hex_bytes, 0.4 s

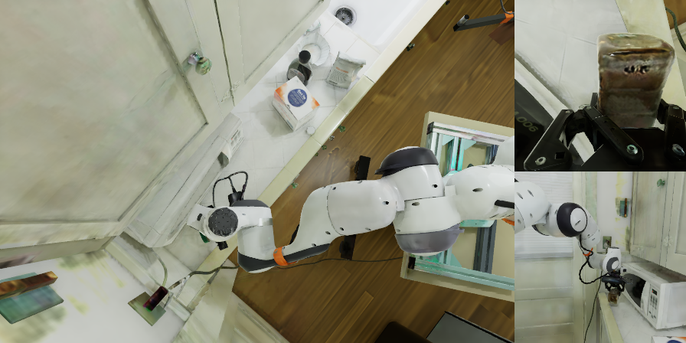R -137 1130 -27, -18 98 -6, 36 1 -93, 65. Camera 1201, 1 99 15, 100 -1 0

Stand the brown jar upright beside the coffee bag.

8007FE80A800800800B57
